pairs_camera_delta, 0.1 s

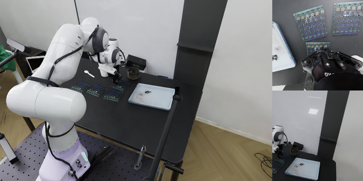R -159 -62 1396, 0 79 61, -84 -33 42, 17. Camera 862, -1 -78 -63

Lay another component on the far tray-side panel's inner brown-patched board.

position x=+4 y=+0 z=+7 rotation rx=+1.0 ry=-0.1 rz=-0.9 grip=-17
